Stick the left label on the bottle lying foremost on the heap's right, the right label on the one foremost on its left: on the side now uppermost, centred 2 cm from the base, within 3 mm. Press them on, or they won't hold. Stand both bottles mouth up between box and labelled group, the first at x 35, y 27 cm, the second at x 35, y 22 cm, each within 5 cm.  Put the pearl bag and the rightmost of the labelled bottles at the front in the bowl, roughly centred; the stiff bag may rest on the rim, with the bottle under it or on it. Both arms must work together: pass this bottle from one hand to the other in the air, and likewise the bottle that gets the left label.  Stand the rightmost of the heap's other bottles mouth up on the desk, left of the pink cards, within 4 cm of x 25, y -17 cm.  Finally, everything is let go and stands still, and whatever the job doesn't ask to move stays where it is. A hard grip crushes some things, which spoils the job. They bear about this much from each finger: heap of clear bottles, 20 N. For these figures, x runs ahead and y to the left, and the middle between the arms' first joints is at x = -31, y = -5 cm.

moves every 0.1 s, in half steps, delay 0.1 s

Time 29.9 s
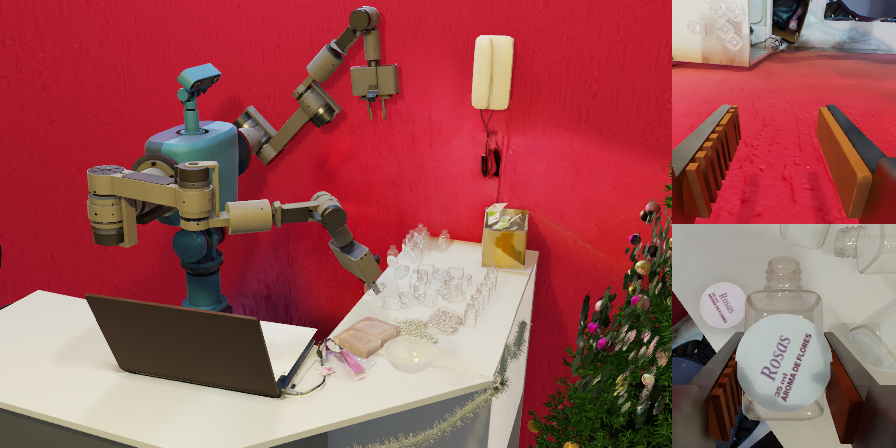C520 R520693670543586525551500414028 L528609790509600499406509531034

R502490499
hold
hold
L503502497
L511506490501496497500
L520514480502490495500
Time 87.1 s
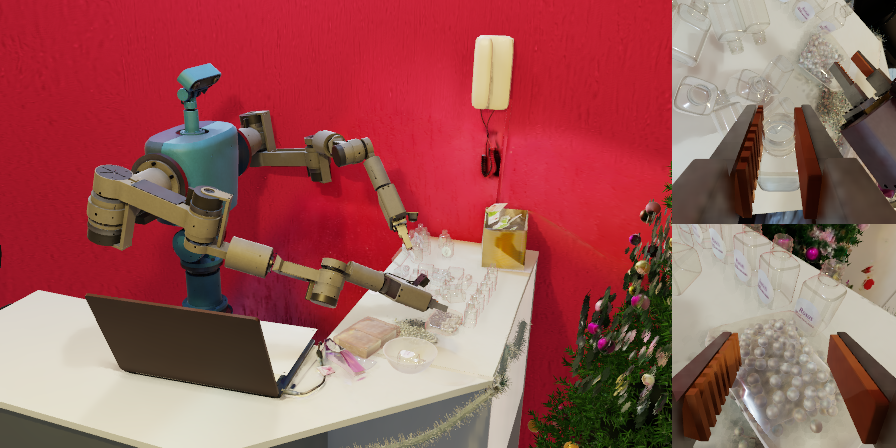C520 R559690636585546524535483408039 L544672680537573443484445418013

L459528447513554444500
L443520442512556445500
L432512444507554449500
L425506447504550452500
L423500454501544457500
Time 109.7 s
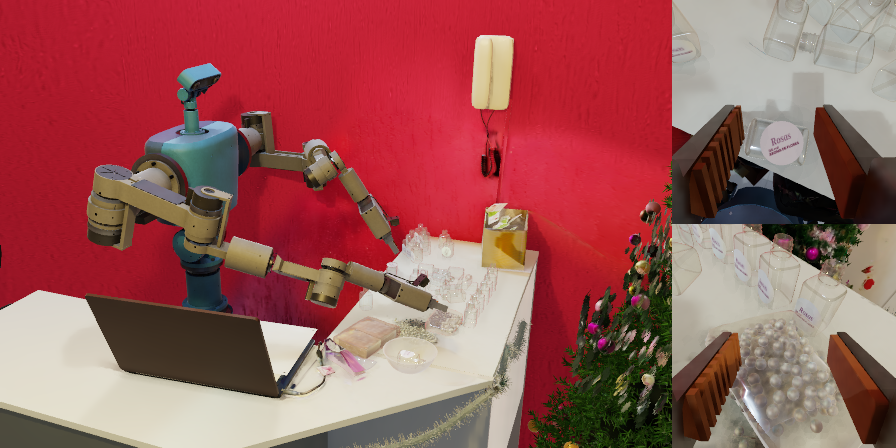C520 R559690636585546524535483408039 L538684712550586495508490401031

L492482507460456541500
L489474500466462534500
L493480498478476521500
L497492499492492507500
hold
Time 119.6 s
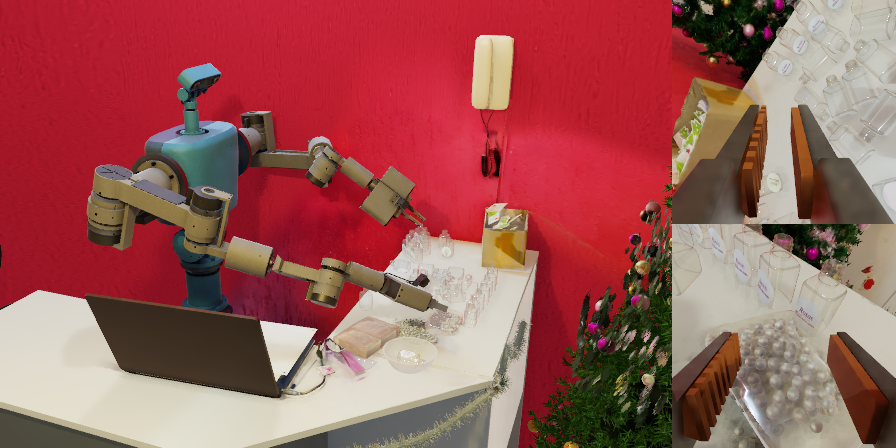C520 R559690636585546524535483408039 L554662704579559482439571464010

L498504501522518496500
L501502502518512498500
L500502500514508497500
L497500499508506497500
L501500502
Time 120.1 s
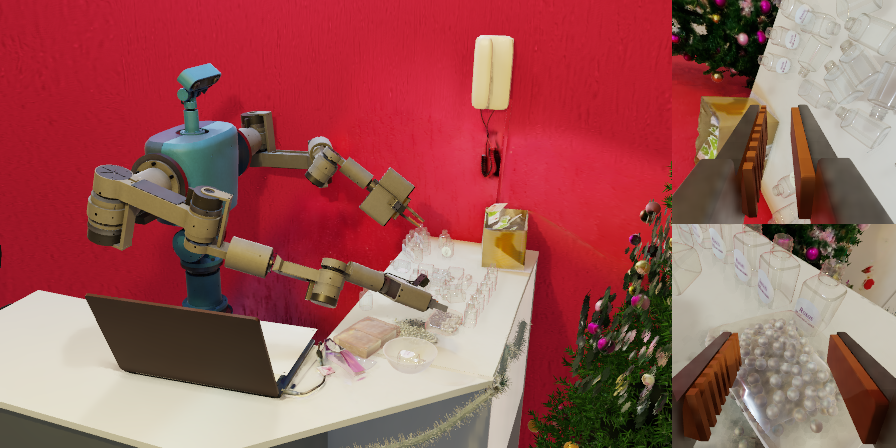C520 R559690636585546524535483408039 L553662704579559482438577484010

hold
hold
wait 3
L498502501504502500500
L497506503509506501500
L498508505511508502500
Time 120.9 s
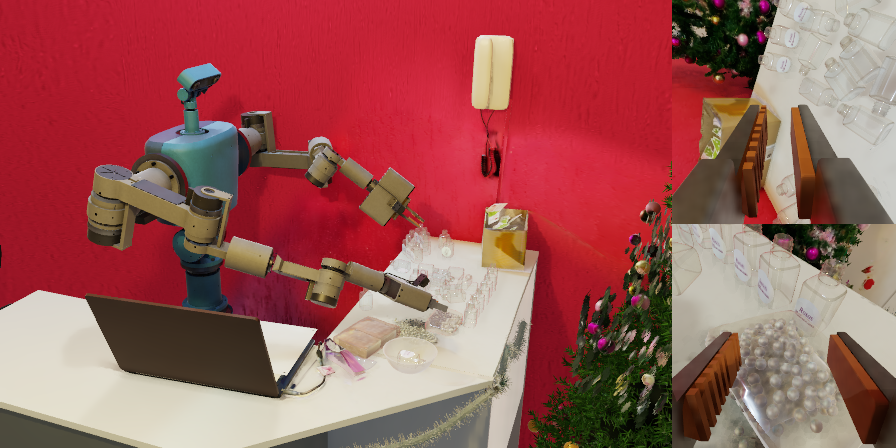C520 R559690636585546524535483408039 L553663705578559482438578488010

L498512505516512503500
L496514508520514501500
L497514510524516502500
L493518509527520503500
L491520510529522502500
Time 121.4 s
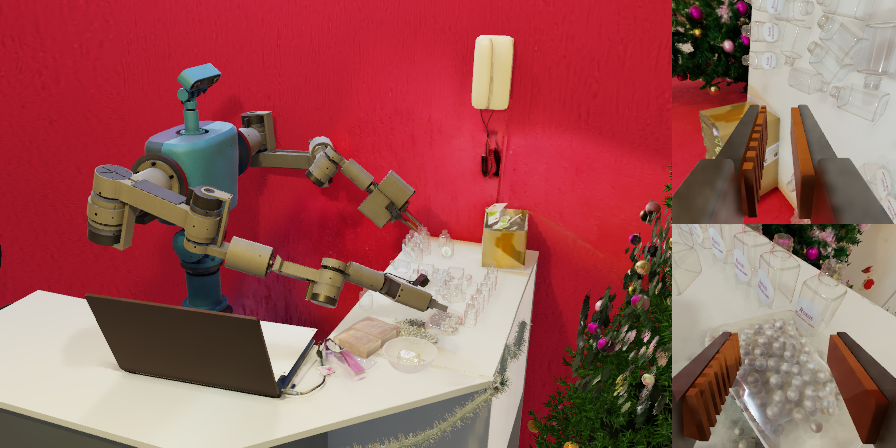C520 R559690636585546524535483408039 L552666706575564483437577511010

L493520511529524502500
L491522510531526503500
L490524512533528503500
L488524513534532505500
L488524513534532505500
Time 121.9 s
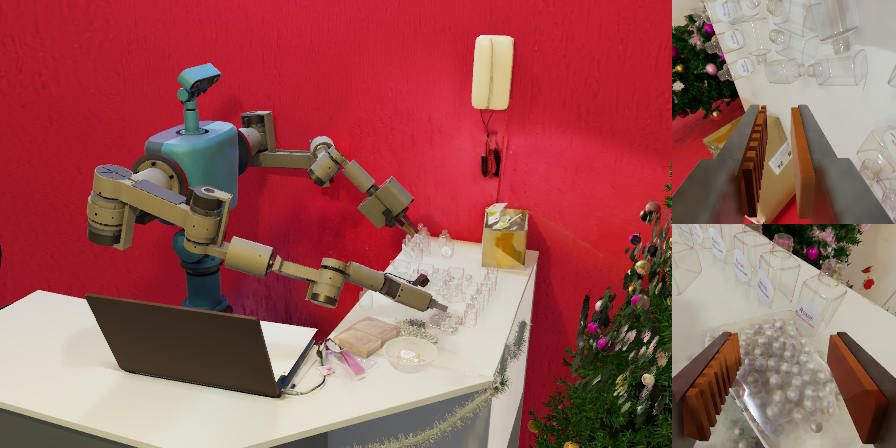C520 R559690636585546524535483408039 L550672709570570485443567549010

L488524513534534505500
L486524514534536505500
L486522514534536505500
L483524513532538505500
L483524513532538505500
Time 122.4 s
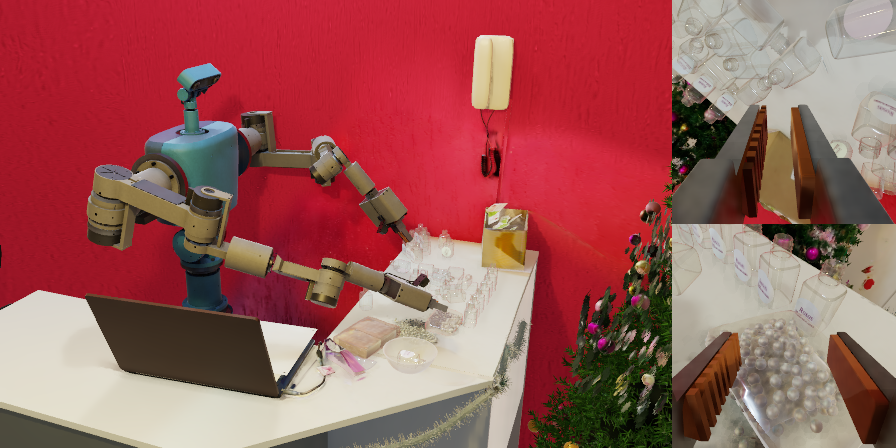C520 R559690636585546524535483408039 L546678713562577487464543583010

L484522514530538506500
L483520513528538507500
L484520514528538507500
L483520513526538507500
L485518512524536506500
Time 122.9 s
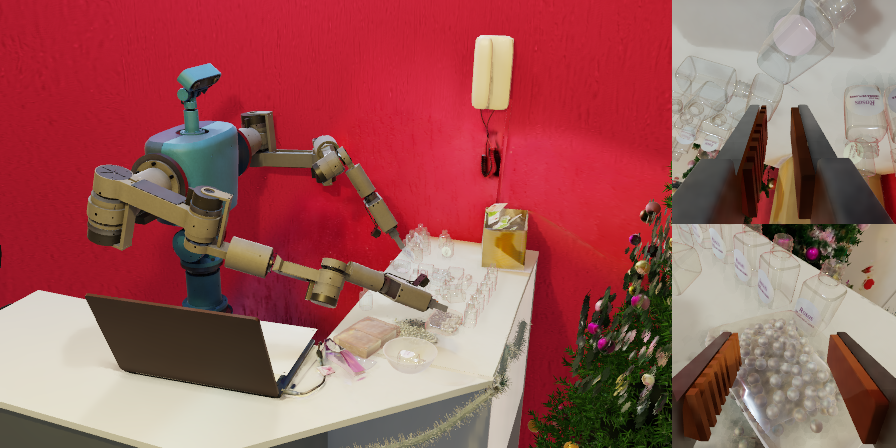C520 R559690636585546524535483408039 L542685716553584489498515599010

L483516511523536504500
L484514510521534505500
L486514507517532506500
L486512507515530505500
L486510507514526503500
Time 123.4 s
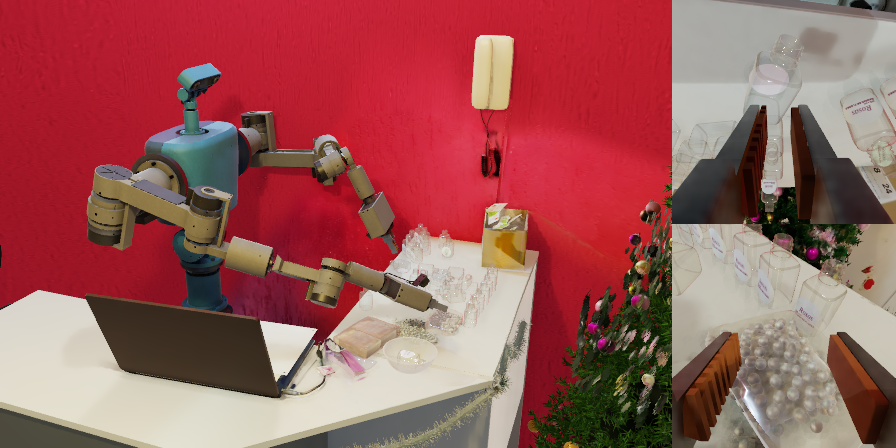C520 R559690636585546524535483408039 L538689719545589490530496595010

L488510507512522504500
L491508505510520503500
L493506505507516502500
L494504502505510502500
L496502501503506503500
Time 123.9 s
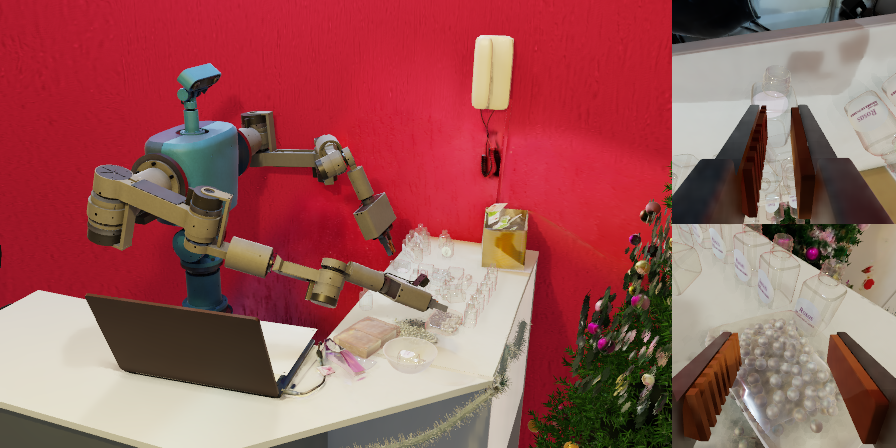C520 R559690636585546524535483408039 L535691721541591490547489588010

hold
hold
hold
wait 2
L500500500500500500515
L500500500500500500515
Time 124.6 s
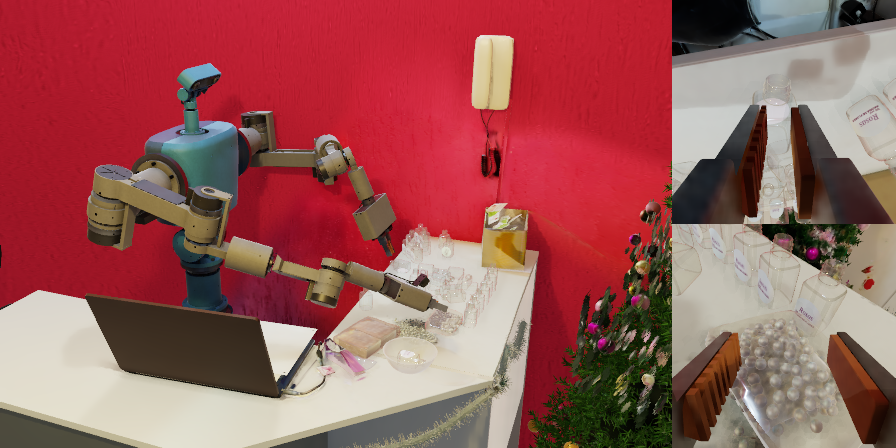C520 R559690636585546524535483408039 L535691721540591490548488587016

hold
hold
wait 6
L504512500
L513530501499500498500
L513534501
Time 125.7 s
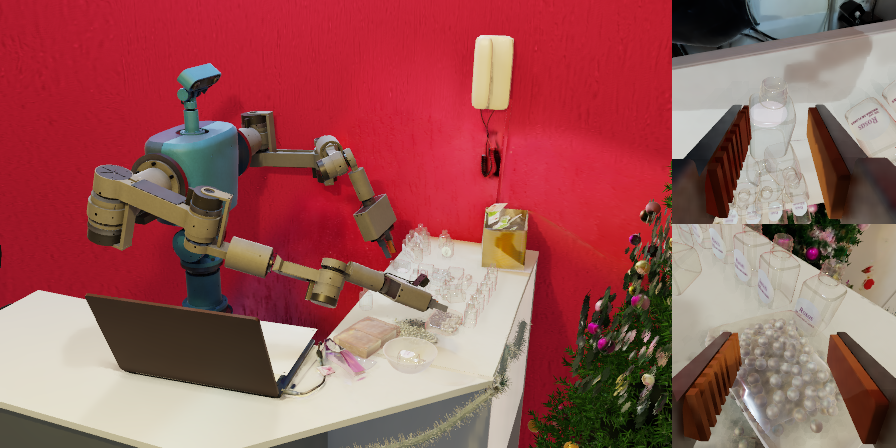C520 R559690636585546524535483408039 L536693721540591491548488587025

L504518500
hold
hold
hold
hold
L502506499500500500495
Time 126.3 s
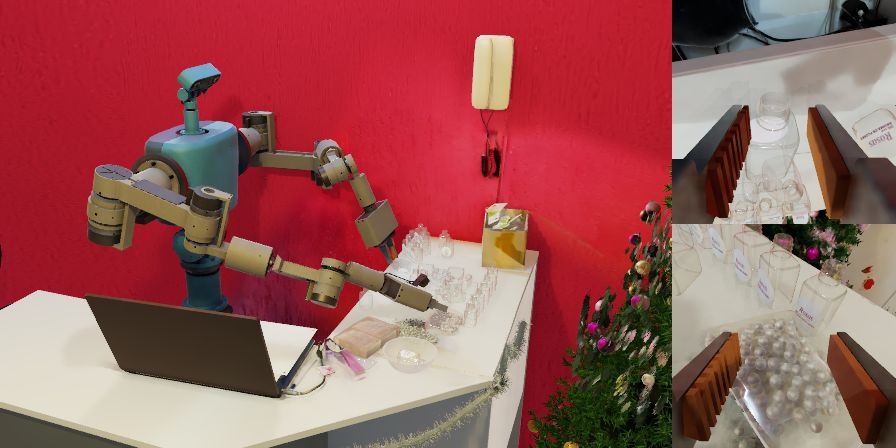C520 R559690636585546524535483408039 L537696721540591490548488587025

L500512500500500500495
L498514501500500500494
L500514500500498500494
L500508500500498500494
L500502500500500500494
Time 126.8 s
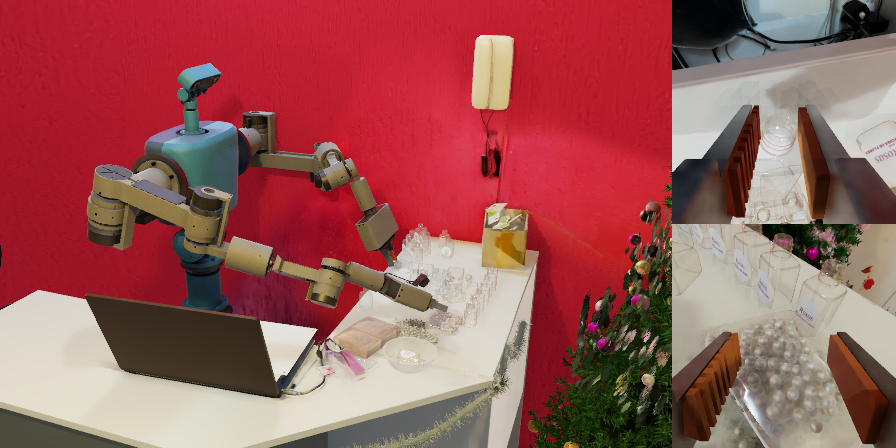C520 R559690636585546524535483408039 L537699722540591491548488587016

L500500500500500500495
hold
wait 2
L500490500500500500507
L500480500
L500452500
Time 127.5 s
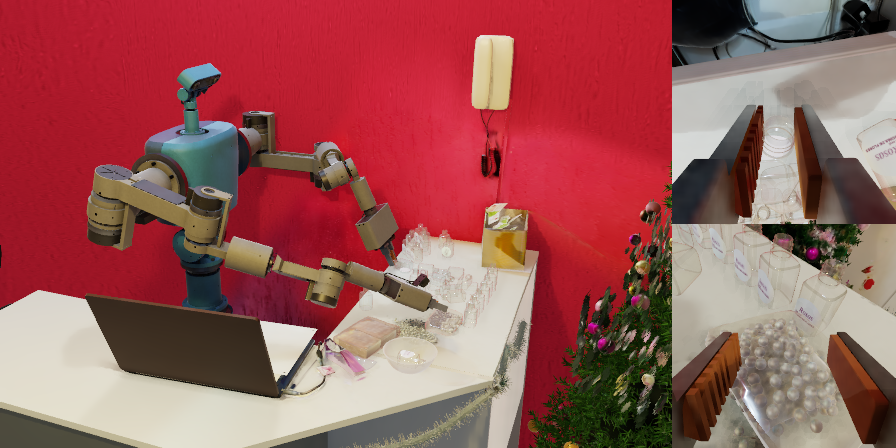C520 R559690636585546524535483408039 L537698721541591490547488587013

L500426500
L502454499
L502490499
hold
hold
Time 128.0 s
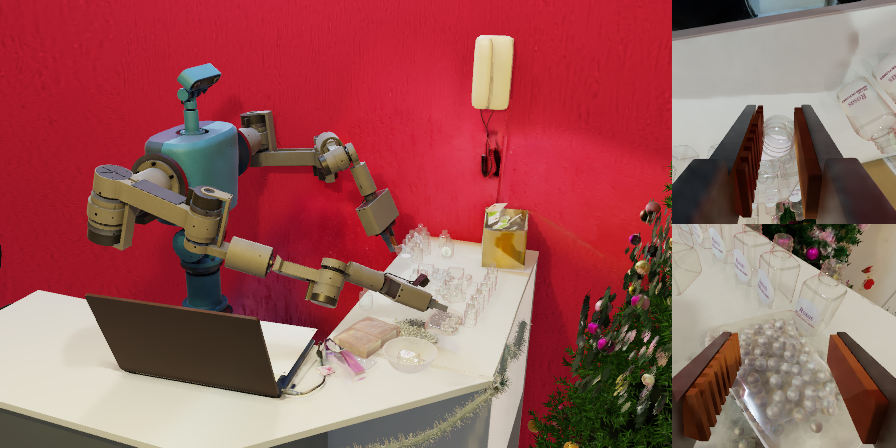C520 R559690636585546524535483408039 L537688721541591490547488587013

hold
L504500499497496497500
L510498498494490496500
L516498496494486496500
L519498495492482495500
L523498494488480492500
L527498492486478490500
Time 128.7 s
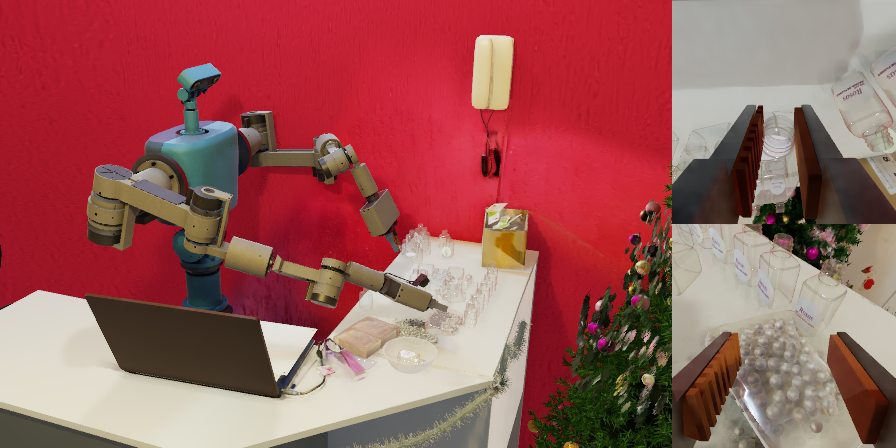C520 R559690636585546524535483408039 L541688721546588490535492593013

L529496492484474491500
L531494491481472490500
L531494491479470489500
L533494490477468489500
L534490489474468488500
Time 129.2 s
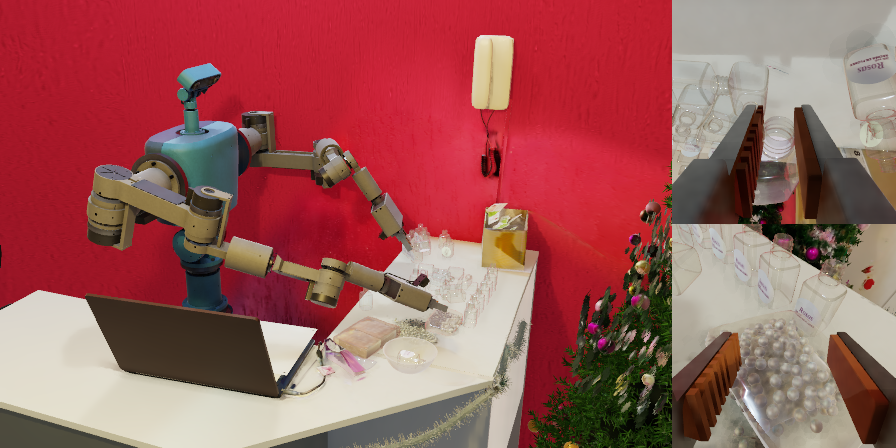C520 R559690636585546524535483408039 L549686718557581489508508599013

L534488488474470486500
L534488488472470487500
L531488486470470488500
L529488487468470488500
L529486485466472489500
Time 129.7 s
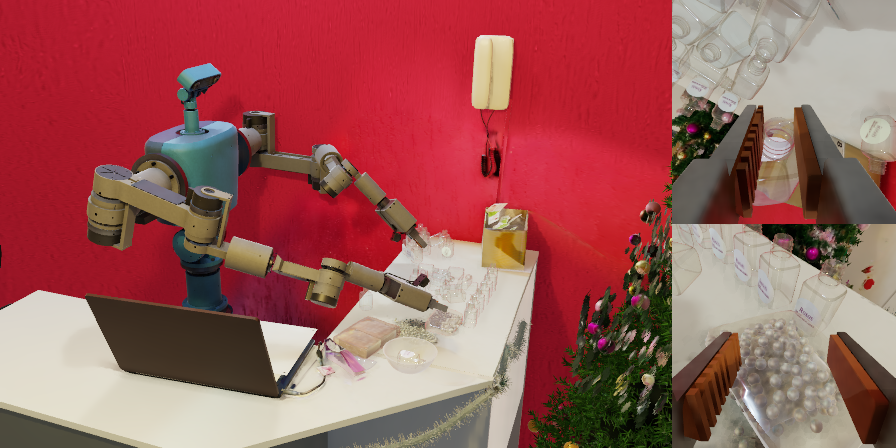C520 R559690636585546524535483408039 L558683715570570487481536591013

L526484484466474489500
L524484483466476489500
L522484484466478489500
L518484485466480489500
L515484484467482491500
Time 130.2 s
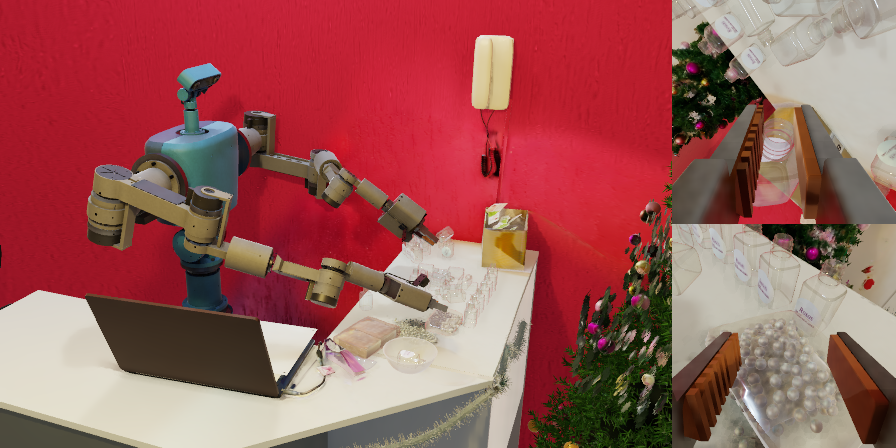C520 R559690636585546524535483408039 L565678710580557484467566567013

L513484483467484491500
L511486483468486493500
L509488484470488494500
L507488485472490493500
L505488483475492494500
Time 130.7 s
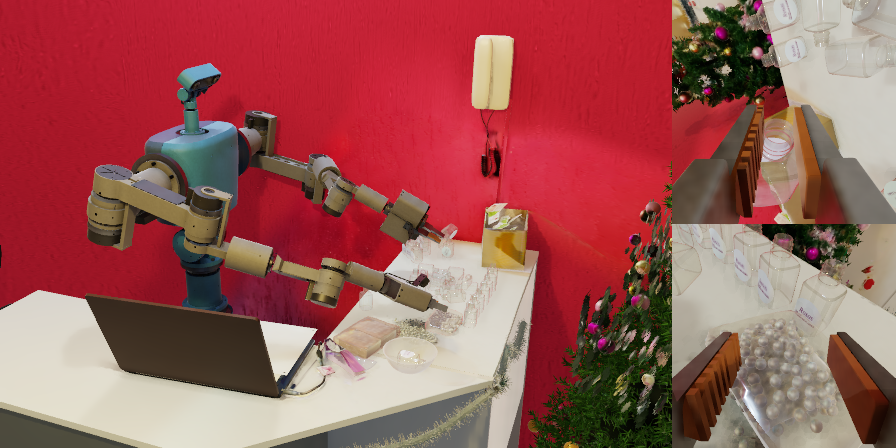C520 R559690636585546524535483408039 L568674706587545479465586537012

L503490486477494496500
L502492489480494497500
L501494491484496497500
L498494490489498498500
L500496494491498499500
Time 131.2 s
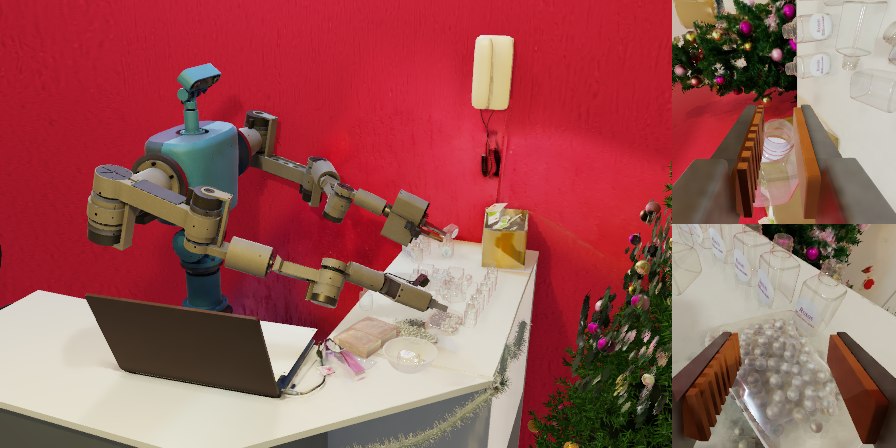C520 R559690636585546524535483408039 L569672703590538476466592518012

L500498496495498498500
hold
hold
hold
hold
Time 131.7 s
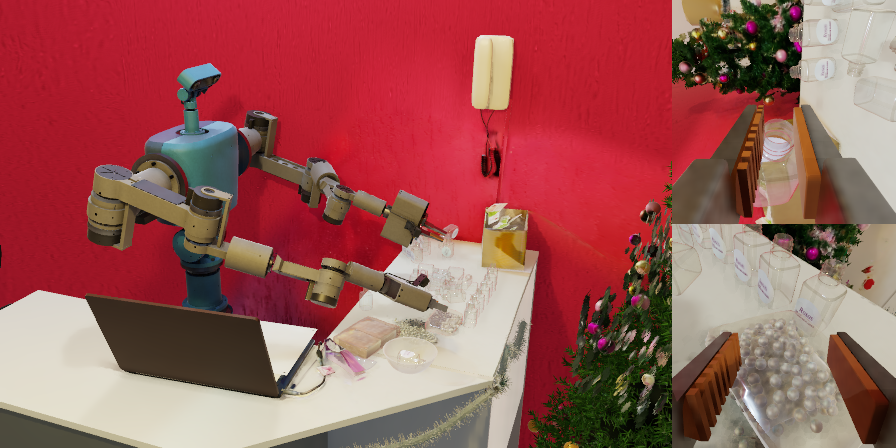C520 R559690636585546524535483408039 L569671702590536476467593515012

hold
L501500502498500501500
L501502504494498502500
L503504508489494504500
L504504511485490506500
L507506514481486505500
L508508516475484507500
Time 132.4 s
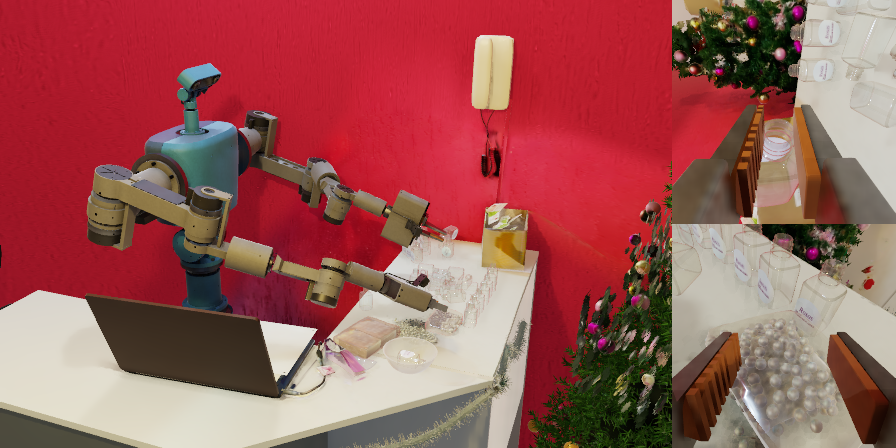C520 R559690636585546524535483408039 L570672703590536477464593503012

L508510521473484508500
L508512523469482507500
L512512526467478508500
L512512526465476509500
L510512528462476508500
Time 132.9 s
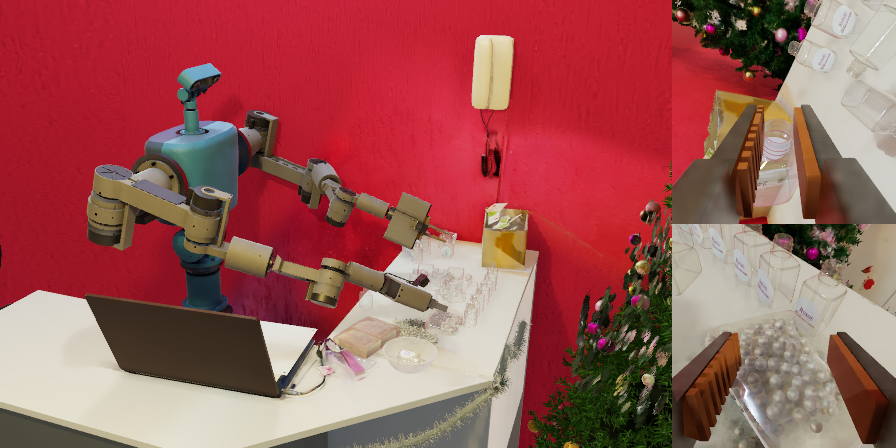C520 R559690636585546524535483408039 L572675709591537483459586468012

L511514530460476506500
L511514530460474506500
L511514530458472507500
L509514531457474505500
L509514531458474503500
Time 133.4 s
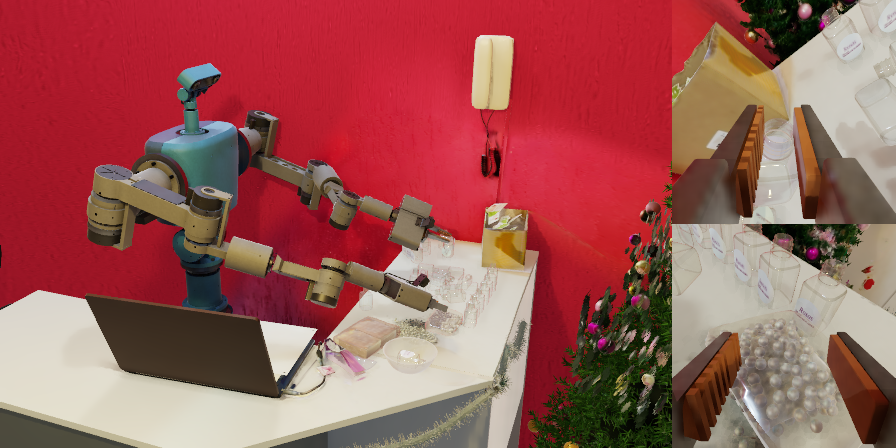C520 R559690636585546524535483408039 L575678717592538491467562428012

L509514531458472503500
L508512529460474502500
L508512529462476501500
L507512530464476500500
L506510528464478500500
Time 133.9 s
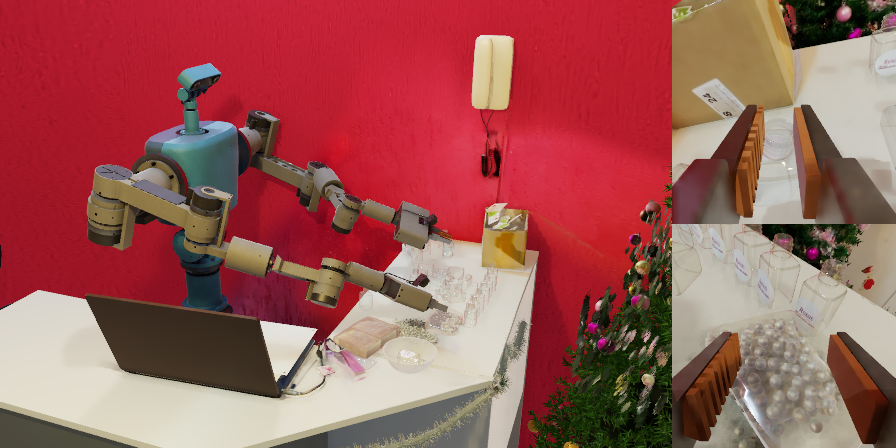C520 R559690636585546524535483408039 L577682725592538499487527405012

L505510524468480499500
L506508523472482500500
L504508518474484499500
L504506516478486499500
L502506512485490499500
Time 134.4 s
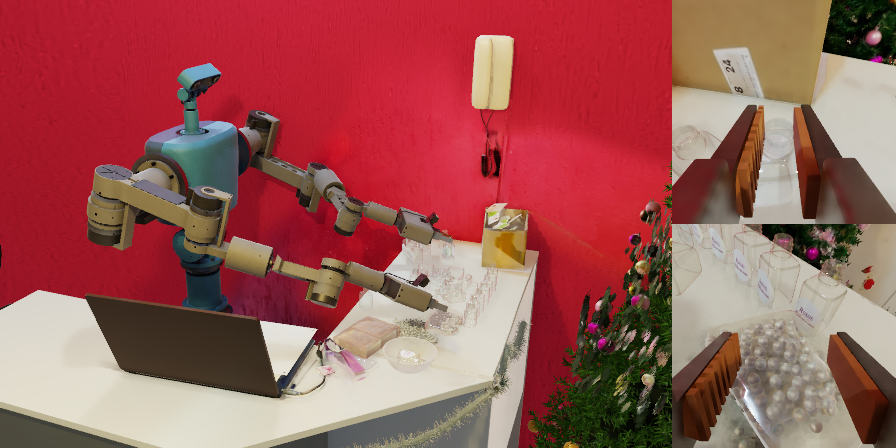C520 R559690636585546524535483408039 L579684731592538504505499400012

L502504510489492498500
L500502506493496498500
hold
hold
hold
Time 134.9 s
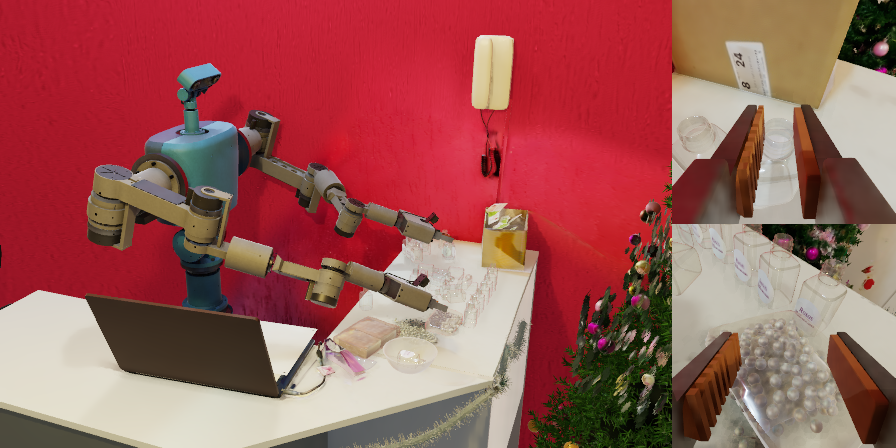C520 R559690636585546524535483408039 L579685733592538506510491401012

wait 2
L499502498
L499504498
L499504498
L499504498
L499504498
L499504498
L499504498
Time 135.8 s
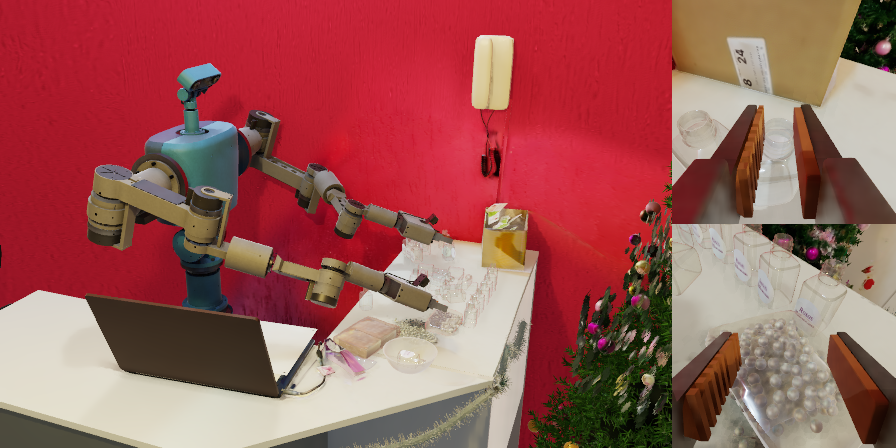C520 R559690636585546524535483408039 L579686733592538507511492401012

L499506498
L499506498
L499504498
L499504498
L499504498498502501500
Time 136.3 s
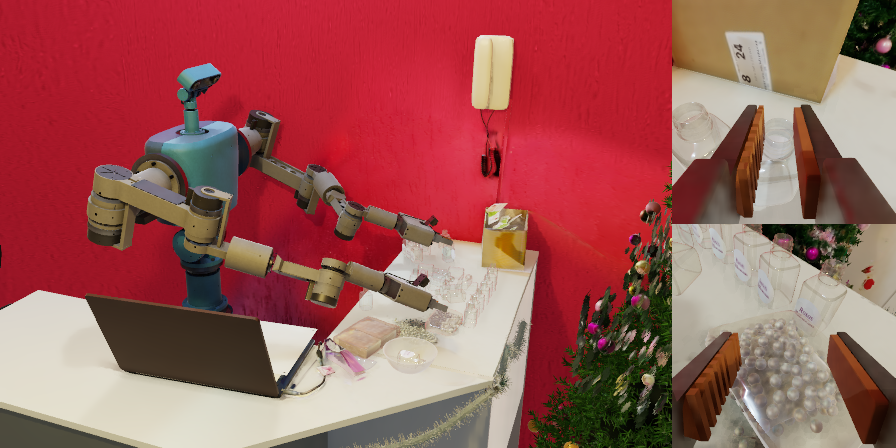C520 R559690636585546524535483408039 L579687733592538507511492401012

L499504496
L499504498
L499504498
L499504498
L499506498
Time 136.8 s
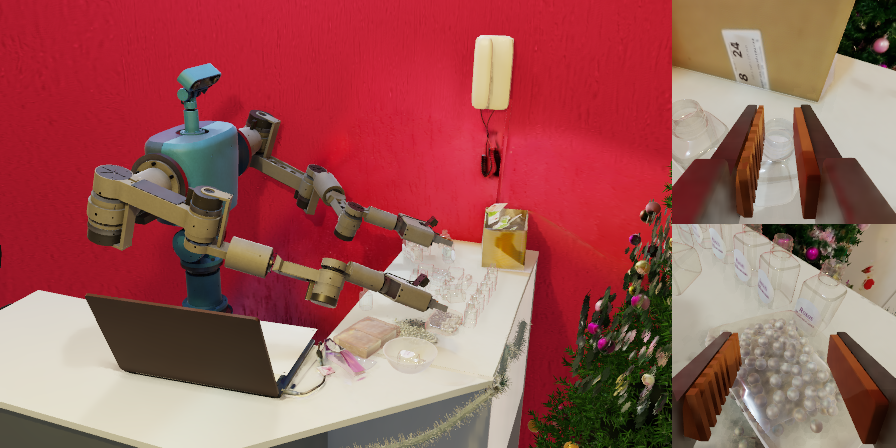C520 R559690636585546524535483408039 L579688733593537506510491401012

L500500500
L500500500
L500500500
L500498500
hold
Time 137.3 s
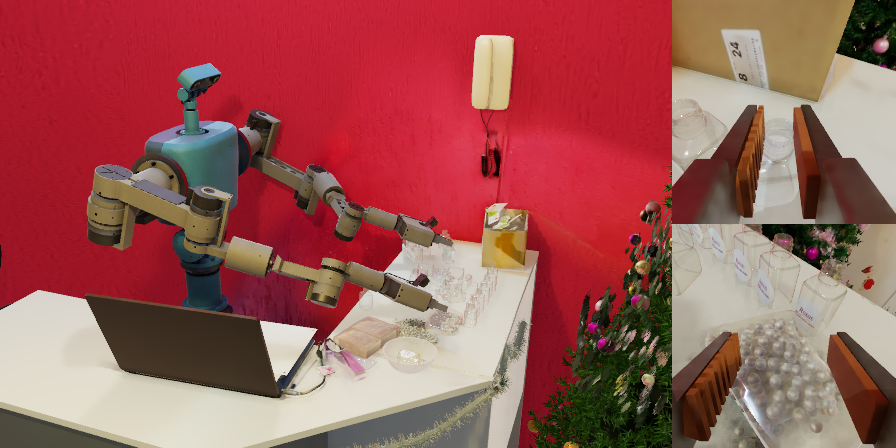C520 R559690636585546524535483408039 L579688732593537506510491401012

hold
L500500500500500500522
L500500500500500500522
L500500500500500500505
hold
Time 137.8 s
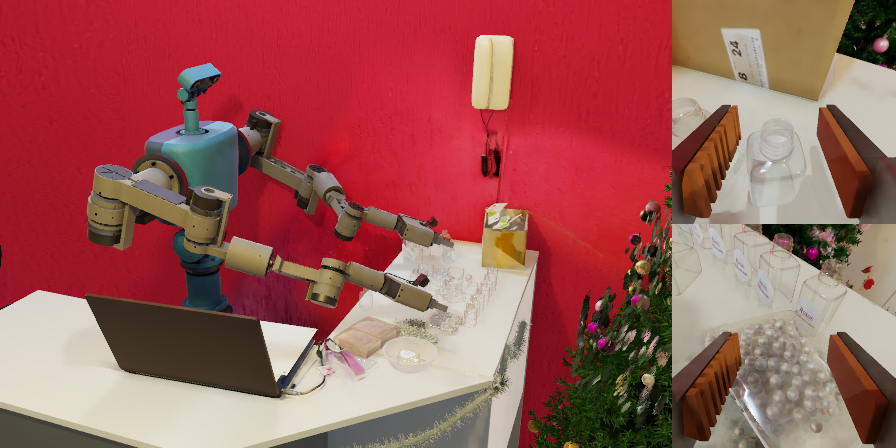C520 R559690636585546524535483408039 L579688732593537506510491401034

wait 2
L500488500
L500476500
L487466499
L472460500
L482476498
